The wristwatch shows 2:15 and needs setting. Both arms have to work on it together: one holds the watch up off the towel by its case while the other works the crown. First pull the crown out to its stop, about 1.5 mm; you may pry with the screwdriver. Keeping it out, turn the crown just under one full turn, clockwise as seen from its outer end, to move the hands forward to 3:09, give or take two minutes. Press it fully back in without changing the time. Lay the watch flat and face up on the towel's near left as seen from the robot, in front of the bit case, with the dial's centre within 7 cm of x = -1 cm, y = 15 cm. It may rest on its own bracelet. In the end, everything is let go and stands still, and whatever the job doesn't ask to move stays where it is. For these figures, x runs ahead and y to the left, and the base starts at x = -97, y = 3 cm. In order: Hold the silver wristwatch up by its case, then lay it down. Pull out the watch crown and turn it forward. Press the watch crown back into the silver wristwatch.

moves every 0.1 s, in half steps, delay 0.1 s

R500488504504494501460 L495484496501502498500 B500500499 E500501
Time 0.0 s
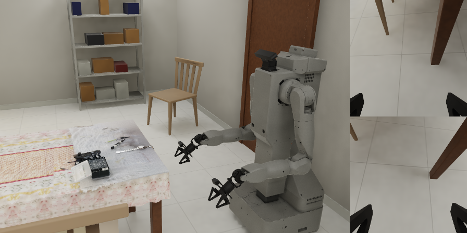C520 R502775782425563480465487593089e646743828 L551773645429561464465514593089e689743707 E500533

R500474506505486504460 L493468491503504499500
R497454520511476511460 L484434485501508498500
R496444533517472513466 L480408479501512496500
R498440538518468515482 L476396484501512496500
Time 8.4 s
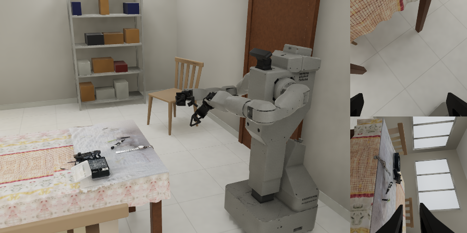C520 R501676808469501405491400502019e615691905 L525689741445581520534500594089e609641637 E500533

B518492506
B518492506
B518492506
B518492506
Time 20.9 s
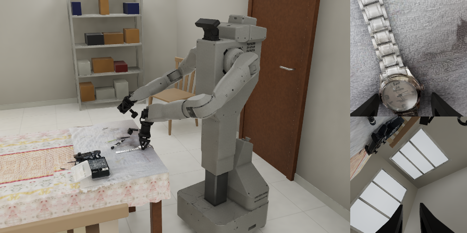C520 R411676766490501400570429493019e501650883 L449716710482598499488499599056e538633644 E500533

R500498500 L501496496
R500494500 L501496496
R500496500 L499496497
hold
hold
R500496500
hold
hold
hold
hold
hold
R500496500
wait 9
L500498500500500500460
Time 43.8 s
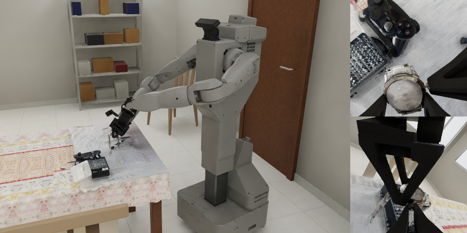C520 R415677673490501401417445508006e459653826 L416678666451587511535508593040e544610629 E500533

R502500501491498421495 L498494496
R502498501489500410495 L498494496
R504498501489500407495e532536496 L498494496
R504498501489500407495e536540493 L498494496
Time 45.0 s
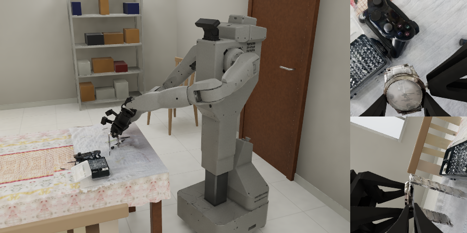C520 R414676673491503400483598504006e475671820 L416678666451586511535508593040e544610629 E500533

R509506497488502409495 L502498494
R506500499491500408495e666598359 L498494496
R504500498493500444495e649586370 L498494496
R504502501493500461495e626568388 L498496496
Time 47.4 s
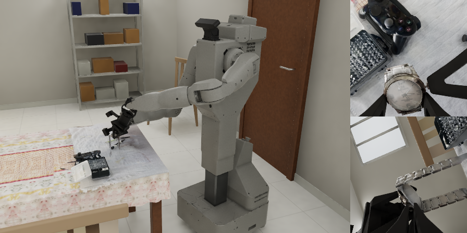C520 R415678672491502400538593499006e498687801 L417679665452587510535508593040e545610629 E500533

R501494503 L494492501
R501494503 L494492501
R501494503 L494492501
R501494503 L496492499
R501494503 L496492499
R501494503 L494492501
R501494503 L494492501
R498494492 L496492499
R499494484 L494492501
R499494480e529504447 L496492499
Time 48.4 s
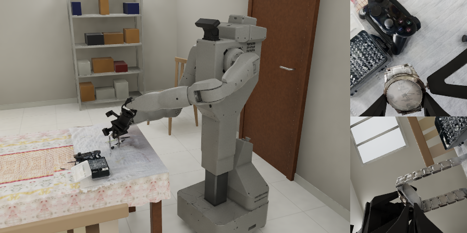C520 R415677672491502400538593498006e499687800 L417679665452587510535508593040e545610629 E500533

R498492482e538506434 L496492502
R503496475e538504434 L501494506
R508500474 L504498508
R507500483 L503500517
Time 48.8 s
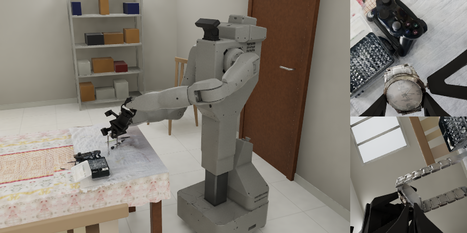C520 R414677668491501400538593498006e503688790 L416678662451587507533511594040e545610629 E500533

R502498487e522498462 L500496522506504499490
R499496484e523496453 L499494519
R503494482 L500496514
R506496485 L502498508
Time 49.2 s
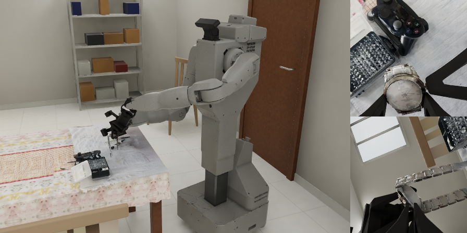C520 R414677668492501400538593498006e506688786 L416679661451587507533511594040e545610629 E500533

R501494491 L498496513
R501496491 L500494514
R501494491 L499494512
R501494491 L499496512
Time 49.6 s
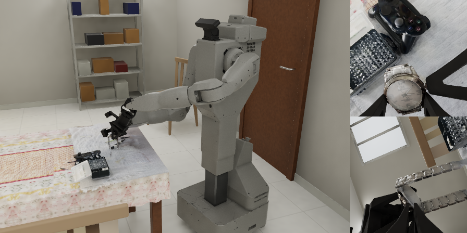C520 R414677668492501400538593498006e506688785 L416679661451587507533511594040e545610629 E500533

R503494492 L499496512
R503494492 L500496510
R503494492500500500521 L500496510
R503494492500500500521 L499496512
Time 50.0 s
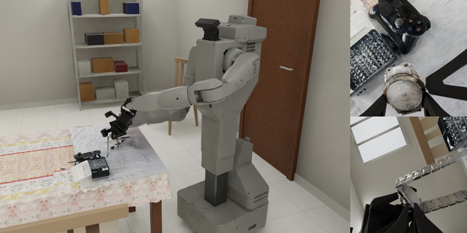C520 R414677667491501400538593498010e506688785 L416679662451587508533510594040e545610629 E500533

R503494492498500499516 L500496507
R502496497 L499496497
R504496498 L499496494
R503496499 L499496494
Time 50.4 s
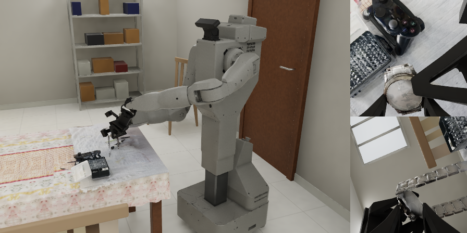C520 R414677667490501400538593497026e506688784 L416679664452587509534509594040e545610629 E500533

L499496494
R504498512 L501496496
R505498525 L501496496
R503500524 L499496494
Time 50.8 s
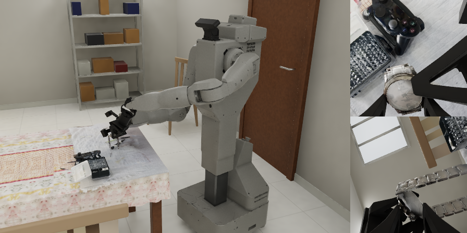C520 R414676668491500400538592497026e507688784 L416678665452587510535508594040e545610629 E500533

R502500526e519502501 L498498489
R499502526e518502498 L500498490
R498500523 L501498491
R500506522 L502500494
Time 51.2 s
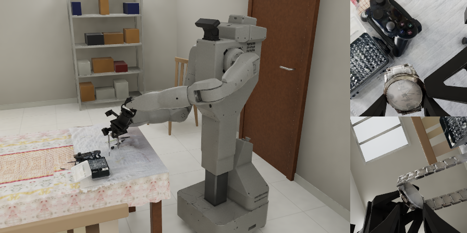C520 R416676671492499400538592496026e510689785 L416678665451587510535508593040e544610629 E500533

R495506525 L502500494
R493506527 L502498497
R492504529
R492506521e509500504
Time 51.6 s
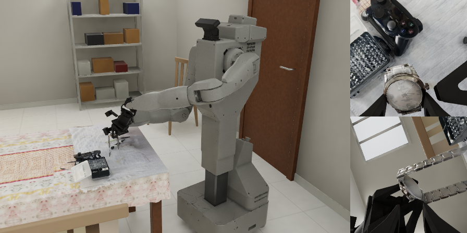C520 R416676673492499400538592496026e511689786 L416678664452587510534508594040e544610629 E500533

R491506516e508498498
R492504512
R498504506
R497504508
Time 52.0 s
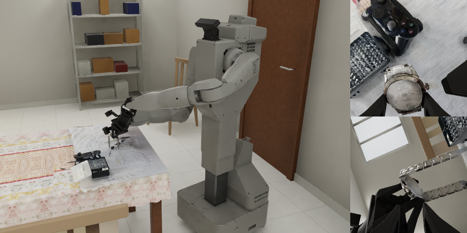C520 R416676675492499400538592496026e511690786 L416678664452587510534508594040e544610629 E500533

R494506508
R495506507
R497502505
hold
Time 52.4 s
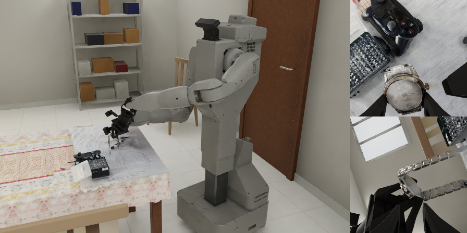C520 R416676675492500400538592497026e512690786 L416678664451587510534508594040e544610629 E500533

hold
hold
R497496501
R499496502
R499496502
hold
hold
R500496500
R500496500
hold
hold
hold
R500496500
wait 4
R499496504503500507500 L504504501499500494490
R496496509503500514500 L510512500500500490490
R494496520501500523500 L520520499498500489490
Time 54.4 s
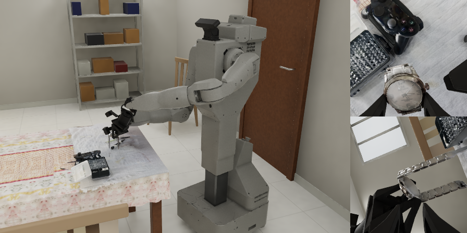C520 R415677676491501400534594498026e511690788 L417680663454588509534508594040e545610629 E500533

R491496528503500531500 L528524502498500489490
R491500530504500532500e471496563 L543532501499500487490
R491500530504500532500e461492578 L555536502502500487490
R489502534505498535500 L563544493501500488490
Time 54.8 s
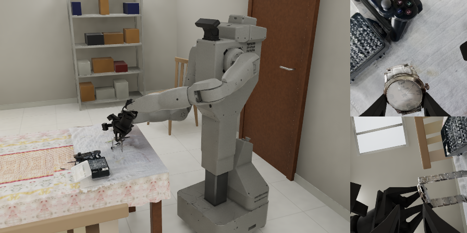C520 R415676680492500400512599499026e508690796 L424684664461592508535507593040e546611628 E500533

R482502541506502533500 L566552490499500487490e537526485
R492498521504500519500e464484563 L545536495500500490490e526520491
R499498516502498518500e457478572 L543540501501500491490
R494498523504498529500 L549542503501500488490
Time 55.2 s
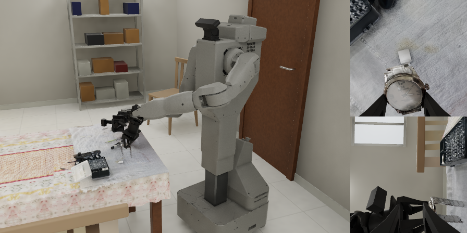C520 R415678684493500400495600500026e501688808 L434693662468594507535504594040e552614626 E500533

R475494536505504528500 L555548502499500487490
R483490525504502519500e464476553 L553550493499500487490
R499492504500500510500e466476542 L549544493501500488490
L548544497501500488490
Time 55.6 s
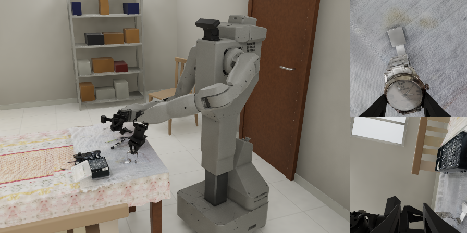C520 R411678690491502400481598503026e496685816 L443702661475597506535503594040e554614625 E500533

R489486505 L533528501500500493490
R494484501 L526522501500500493490
R499488497e477482518 L526522501500500490490
R501492496e474480523 L523520502498500492490
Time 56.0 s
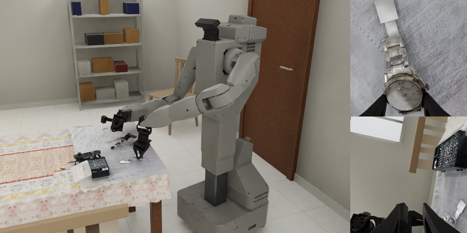C520 R411677690490501400480598503026e493683820 L452710660483598506535500594040e555615624 E500533

R498496503 L514510505
R490492508 L509506504
L515512503
R505502496e483484517 L514510500
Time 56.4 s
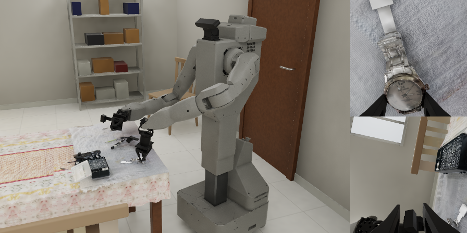C520 R410677691491502400479598504026e491682822 L453711660483598505535501594040e556614624 E500533

Re480482518 L516510499e517516497
R495494504 L516512501e518520498
R491490506 L520516502
R502496497 L516514501
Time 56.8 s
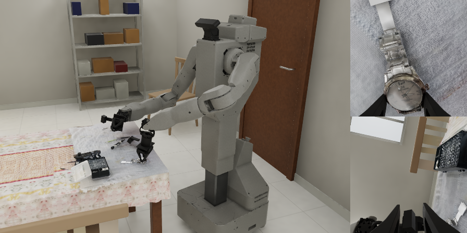C520 R410677690491502400479598504026e489681824 L455713660482598506535501594040e558616623 E500533

R505502496 L512508501
R504500498e486486513 L512504501
R501496498e486486513 L509502501
R497496505 L507504500
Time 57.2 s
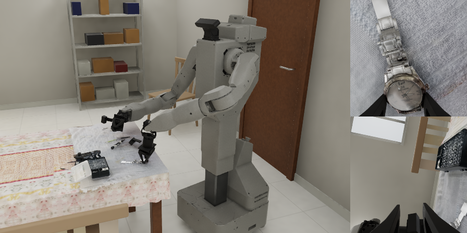C520 R412678689492502400480598503026e489680825 L457714660483598506535500594040e559617623 E500533

R495494504 L503502502
L505502503
R504500498 L505502503
L505502503
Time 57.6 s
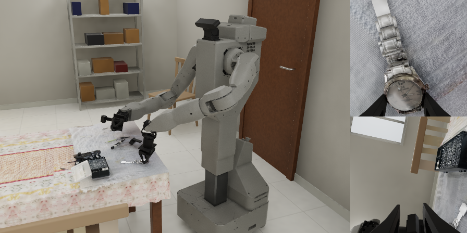C520 R411677690491502400479598503026e488679825 L457714660483598506535501594040e559617623 E500533

L503502502
L503502502
hold
hold
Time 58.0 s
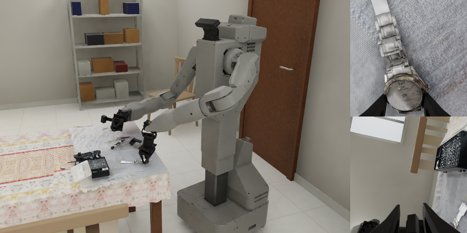C520 R410677690491502400479598504026e488679826 L457714660483598506535500594040e559617623 E500533

hold
hold
hold
L500496500500500500519
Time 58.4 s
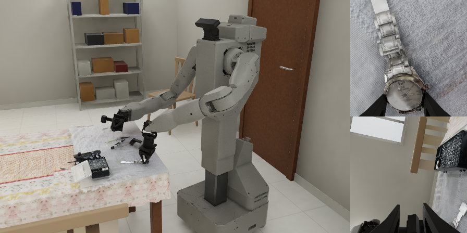C520 R411677690491502400479598504026e488679826 L458715660484598506535500594040e559617623 E500533

L500496500500500500519
L500496500500500500517
hold
hold
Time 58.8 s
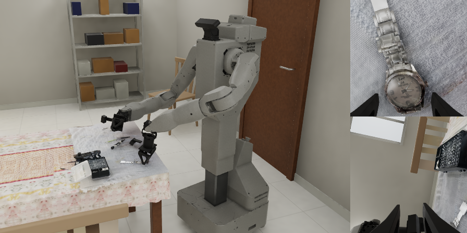C520 R411677690491502400479598504026e488679826 L458715660484598506535500594056e559617623 E500533

hold
hold
L500478500
L500460500
L511428495503500514500
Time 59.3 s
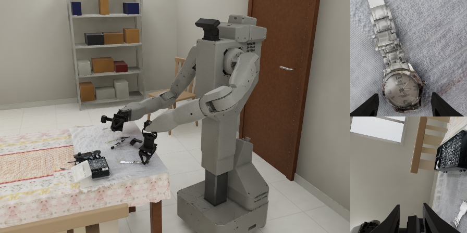C520 R411677690491502400479598504026e488679826 L459714661485599507535499594056e562616621 E500533

L515398489501500530500
L520428485502498521500e582502469
L517474483500498507500e548516487
L512508494
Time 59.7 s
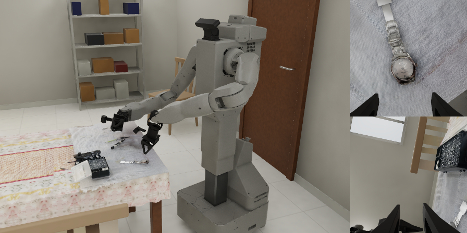C520 R411677690491502400479598504026e488679826 L459698658470595506535505594056e570612617 E500533

L511514508
L501498506
L496492502
L496492502
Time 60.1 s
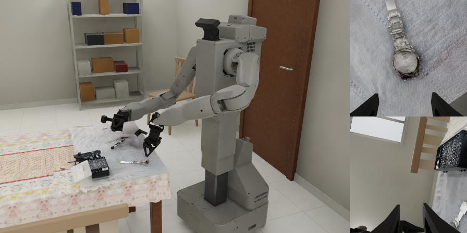C520 R411677690491502400479598503026e488679826 L462702659472596506535504594056e572614617 E500533

L497494500
L497496500
L497496500
L499496502
L500496500
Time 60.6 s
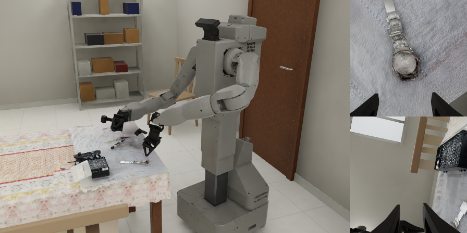C520 R411677690491502400479598503026e488679826 L462702659472596507535504594056e572614617 E500533

L500496500
L500496500
hold
hold
